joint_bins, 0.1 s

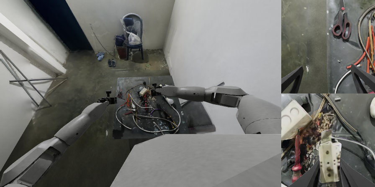R joints -41 -48 82 90 -111 -18 -50, 531 -229 109, 33 -4 -94, -14 -99 0, 35. L joints 34 49 -70 -86 80 32 -27, 587 246 125, 47 -10 -88, -23 -97 -2, 89. Torso joints -67. Base. Head -17 63. Camera 176 40 923, 44 -13 -89, -29 -96 0

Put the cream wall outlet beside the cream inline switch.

126 129 127 121 128 125 132 66 128 128 128 128 128 128 128 255 128 128 128 128 128 128
